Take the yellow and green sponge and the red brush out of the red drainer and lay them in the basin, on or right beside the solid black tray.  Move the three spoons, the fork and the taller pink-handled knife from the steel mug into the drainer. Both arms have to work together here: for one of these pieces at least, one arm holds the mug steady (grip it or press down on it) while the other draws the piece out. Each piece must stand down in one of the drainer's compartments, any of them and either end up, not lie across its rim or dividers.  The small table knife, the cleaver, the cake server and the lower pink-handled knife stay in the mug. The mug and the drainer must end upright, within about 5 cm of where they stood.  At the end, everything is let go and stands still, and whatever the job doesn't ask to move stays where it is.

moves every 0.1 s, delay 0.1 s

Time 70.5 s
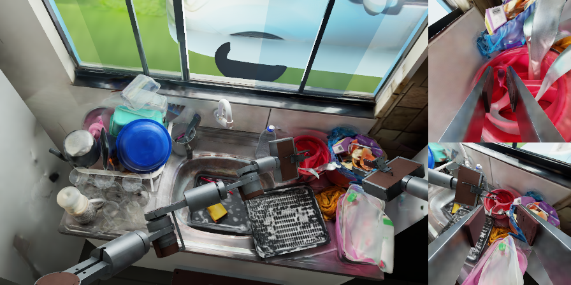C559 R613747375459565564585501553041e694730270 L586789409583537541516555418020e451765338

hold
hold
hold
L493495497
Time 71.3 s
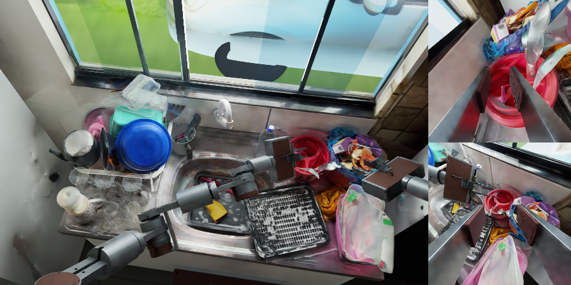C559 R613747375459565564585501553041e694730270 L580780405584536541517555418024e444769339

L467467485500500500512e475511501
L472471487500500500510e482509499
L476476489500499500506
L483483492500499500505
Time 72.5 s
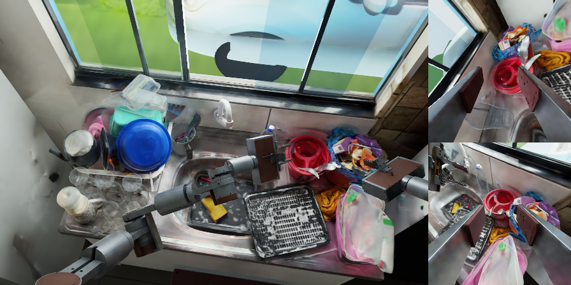C559 R613747375459565564585501553041e694730270 L564764397583536542517556419044e432774340

hold
hold
hold
hold
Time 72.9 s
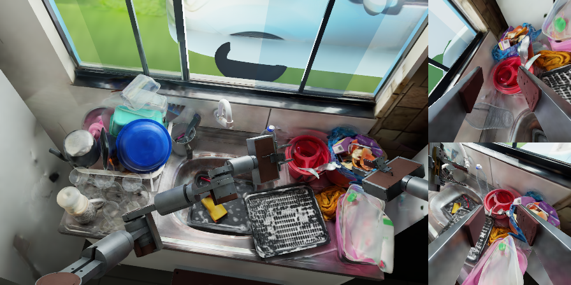C559 R613747375459565564585501553041e694730270 L564764397583536542517556419044e432774340

hold
hold
hold
hold
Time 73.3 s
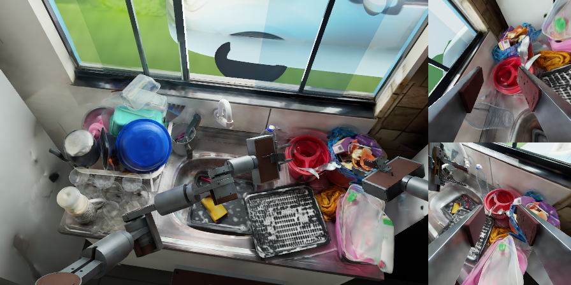C559 R613747375459565564585501553041e694730270 L564764397583536542517556419044e432774340

done
